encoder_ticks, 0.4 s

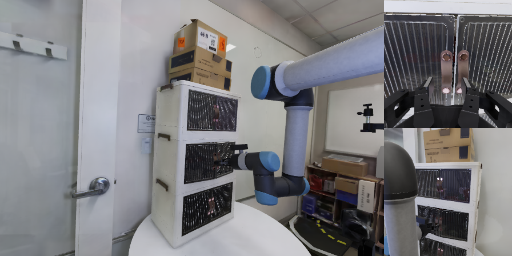R joints -195 1 89 -254 -73 -5, 714 15 422, 97 3 -25, 3 -100 0, 44. Camera 92 558 623, 86 -50 -3, -50 -86 5
-174,2055,3060,-843,1213,1997,44

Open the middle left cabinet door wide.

-170,2056,3049,-832,1210,1998,44
